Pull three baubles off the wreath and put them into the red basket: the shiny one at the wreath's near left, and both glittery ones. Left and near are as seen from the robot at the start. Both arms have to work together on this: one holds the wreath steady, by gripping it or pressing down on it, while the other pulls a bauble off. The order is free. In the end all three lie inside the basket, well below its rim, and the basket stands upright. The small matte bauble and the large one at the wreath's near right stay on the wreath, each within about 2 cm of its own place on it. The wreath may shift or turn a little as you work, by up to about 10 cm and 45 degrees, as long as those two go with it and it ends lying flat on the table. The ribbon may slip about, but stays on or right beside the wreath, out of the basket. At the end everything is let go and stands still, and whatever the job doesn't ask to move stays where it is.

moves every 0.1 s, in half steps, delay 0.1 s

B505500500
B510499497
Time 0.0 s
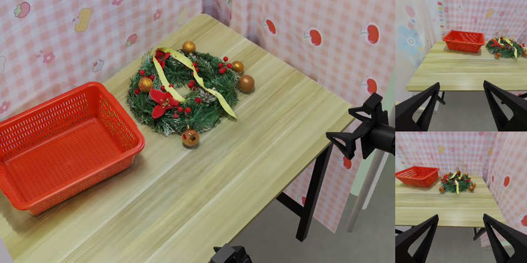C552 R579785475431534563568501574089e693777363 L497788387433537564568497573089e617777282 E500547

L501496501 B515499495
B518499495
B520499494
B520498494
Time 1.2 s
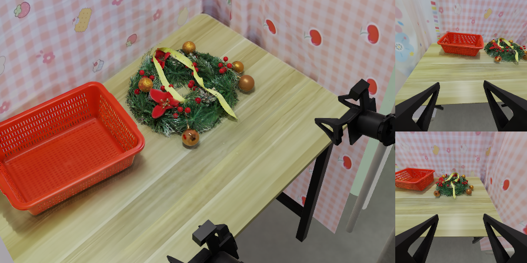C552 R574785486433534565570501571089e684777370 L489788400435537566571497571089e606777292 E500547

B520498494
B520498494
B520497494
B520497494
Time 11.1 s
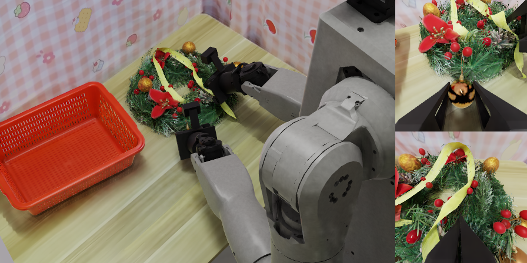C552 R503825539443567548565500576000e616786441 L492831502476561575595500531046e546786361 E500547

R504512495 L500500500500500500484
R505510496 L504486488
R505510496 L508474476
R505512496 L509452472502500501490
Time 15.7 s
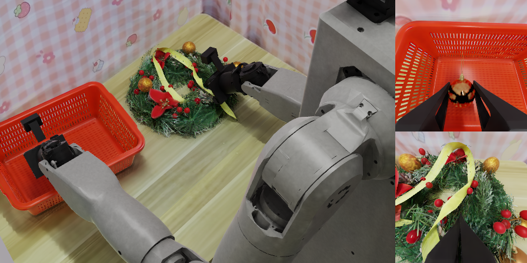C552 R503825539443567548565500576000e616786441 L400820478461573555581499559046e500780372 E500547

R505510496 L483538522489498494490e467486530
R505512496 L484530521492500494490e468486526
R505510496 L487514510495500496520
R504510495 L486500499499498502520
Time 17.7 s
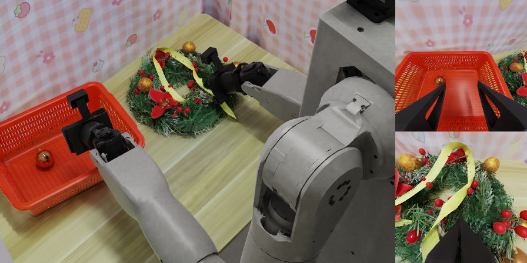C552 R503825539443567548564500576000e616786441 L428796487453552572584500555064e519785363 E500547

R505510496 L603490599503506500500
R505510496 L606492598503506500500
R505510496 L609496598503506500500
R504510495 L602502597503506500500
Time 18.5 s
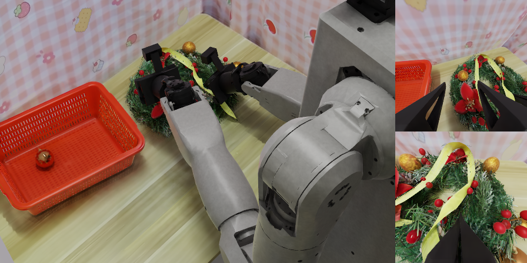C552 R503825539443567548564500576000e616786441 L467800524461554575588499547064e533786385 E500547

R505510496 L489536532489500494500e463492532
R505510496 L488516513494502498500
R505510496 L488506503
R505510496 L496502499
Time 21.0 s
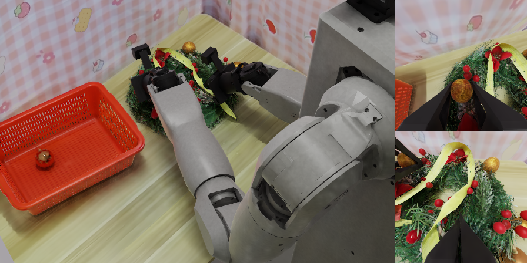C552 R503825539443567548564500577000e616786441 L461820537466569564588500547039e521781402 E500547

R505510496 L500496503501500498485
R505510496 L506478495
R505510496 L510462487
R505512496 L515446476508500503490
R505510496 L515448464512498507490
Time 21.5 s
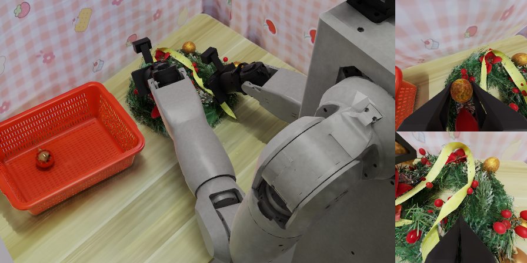C552 R503825539443567548564500577000e616786441 L462812537466567566589499546039e521782400 E500547

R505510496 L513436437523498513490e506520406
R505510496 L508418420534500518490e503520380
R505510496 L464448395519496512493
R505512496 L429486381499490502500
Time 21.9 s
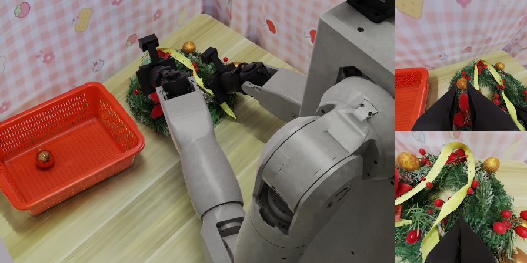C552 R503825539443567548564500577000e616786441 L464796527461550577588498547021e522785386 E500547

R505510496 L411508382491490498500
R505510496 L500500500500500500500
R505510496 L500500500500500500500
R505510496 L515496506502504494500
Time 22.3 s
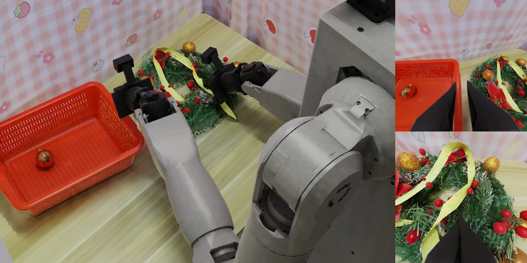C552 R503825539443567548564500577000e616786441 L452795512456552573586500551022e520785374 E500547

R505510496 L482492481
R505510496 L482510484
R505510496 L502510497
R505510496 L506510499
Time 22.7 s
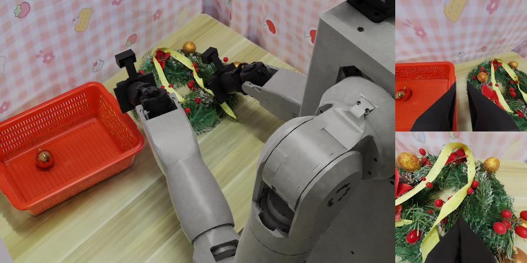C552 R503825539443567548564500577000e616786441 L452793513457551575586498551022e520785375 E500547

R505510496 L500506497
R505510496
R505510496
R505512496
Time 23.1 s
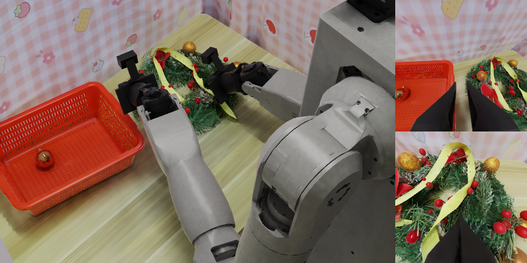C552 R503825539443567548564500577000e616786441 L452794513457551574586498551022e520785375 E500547

R505512496
R505510496 L526502515497502500540
R505510496 L552506531493504500540
R505510496 L571522556484506495529
R505512496 L570532570479506492510
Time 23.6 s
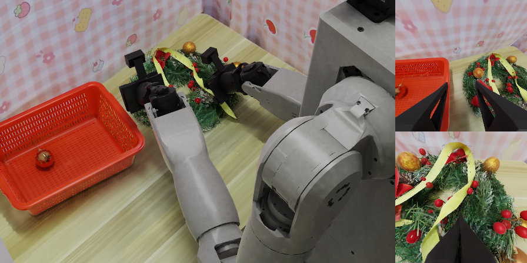C552 R503825539443567548564500577000e616786441 L459797515459556572587501549059e522786378 E500547

R505510496 L526538565480502490500
R505510496 L489548554483500490500
R505510496 L471550541489498494500e464488548
R505510496 L471546536e463490529
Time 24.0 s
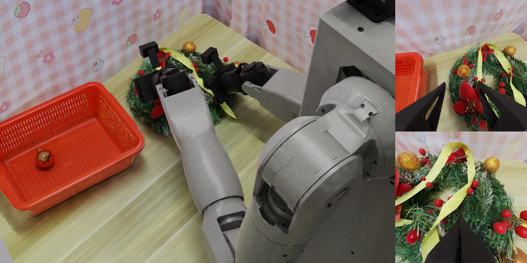C552 R503825539443567548564500577000e616786441 L465808526465569564588501547064e523784391 E500547

R505510496 L478536529
R505510496 L480528523
R507510498 L488512513
R505510496 L494498508
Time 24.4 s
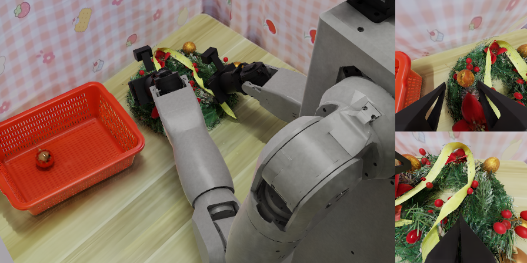C552 R503825539443567548564500577000e616786441 L462816531465570562588501548064e519783395 E500547

R505510496 L496492505
R505510496 L496492505
R505510496 L498494503
R505510496 L499496502
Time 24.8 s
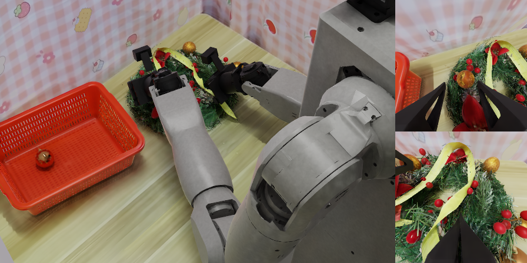C552 R503825539443567548564500577000e616786441 L461816532465570563588501548064e519783396 E500547

R505510496
R505510496
R505510496
R505510496
R505510496
R505510496
R505510496
R505510496 L496512512500484500500
R505510496 L495524524500468497500
R505510496 L513528535499466492500
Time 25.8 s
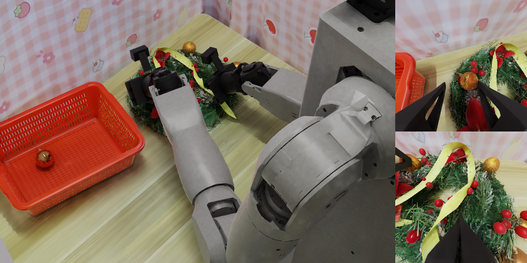C552 R503825539443567548564500577000e616786441 L458817531458569559583503555064e521782398 E500547

R505510496 L525524539499470492500
R505510496 L518510529501484496460e515490536
R505510496 L509500514502496497460e490496507
R505510496 L493502500500500500473
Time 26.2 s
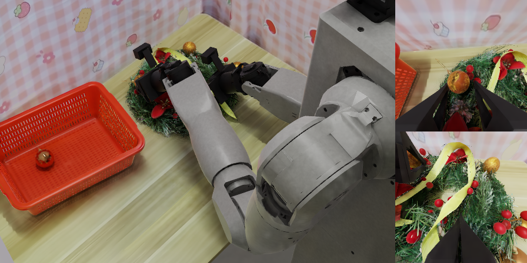C552 R504825539443567548565500576000e616786441 L462820538452570553574500568038e530780409 E500547

R505510496 L494504495498500499485
R505510496 L502506497498500499485
R505510496 L504504498498500499485
R505510496 L509486492
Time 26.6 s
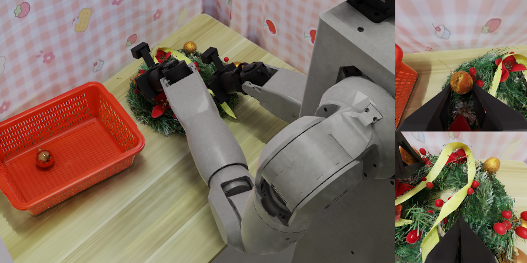C552 R504825539443567548565500576000e616786441 L460820537451570552573500568038e528780409 E500547

R505510496 L515468486
R505510496 L521444478508500506490
R504510495 L528438473514500511490e495518441
R504510495 L527420450524500521490e486526402
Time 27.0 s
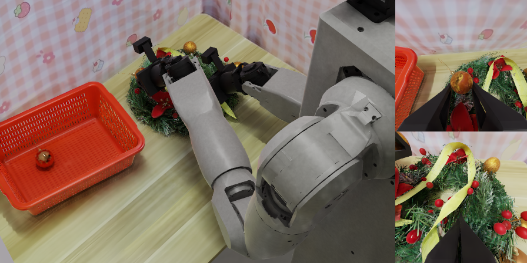C552 R504825539443567548565500576000e616786441 L463811535450567554573500568038e530781404 E500547

R505510496 L511404428533500530490
R505510496 L455438393517500520490
R505510496 L428480383499506504490
R505510496 L397502380493506500490
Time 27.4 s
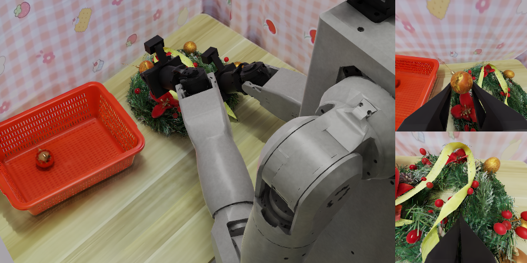C552 R504825539443567548565500576000e616786441 L464795522444551565575498566038e526785385 E500547

R505510496 L389502384496504502490
R505510496 L400506390496506499490
R505510496 L405512391494508498490
R505510496 L406514392493508500490
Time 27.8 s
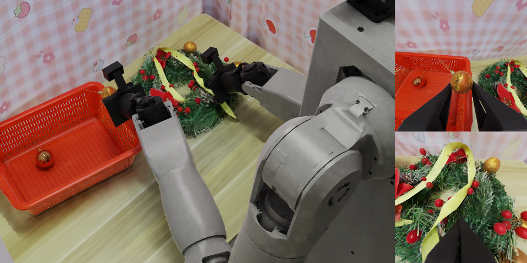C552 R504825539443567548565500576000e616786441 L440795498448553567578498562038e511783364 E500547

R505510496 L402508391493506500490
R505510496 L419506409494504501490
R505510496 L437506427494504501490e446464432
R505510496 L467508458e461472453
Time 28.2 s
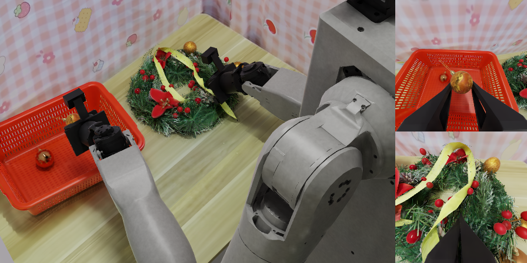C552 R504825539443567548565500576000e616786441 L423795481450555567580500560038e502778350 E500547

R505510496 L482508474
R505510496 L490502487
R505510496 L502504497
R504510498 L503504500
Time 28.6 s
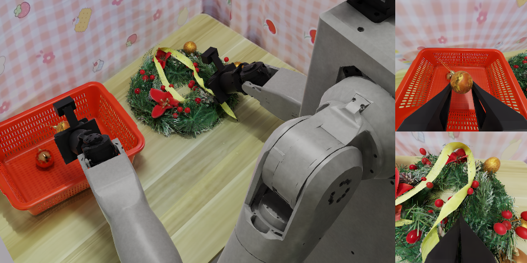C552 R504825539443567548565500576000e616786441 L419796476450555567581501559038e497775344 E500547

R505510496
R505510496
R505510496
R504510498
R504510498
R505510496
R505510496
R505510496
R505510496
R504510498
R505510496 L522520507500502497490
R505510496 L545542514
R505510496 L530576530486502489490
R505510496 L504600541474500481490
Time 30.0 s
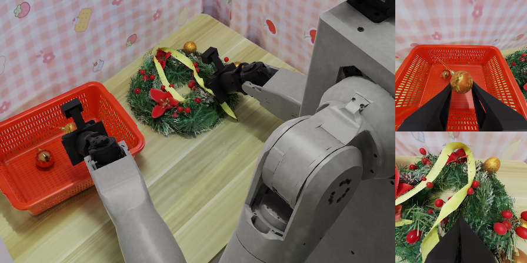C552 R504825539443567548565500576000e616786441 L427806478455560566582499557038e498776348 E500547

R505510496 L471582545475498484490
R504510498 L454552548483496490490e451494578
R504508498 L466542542487498490490e451488561
R505510496 L470540530488500493490
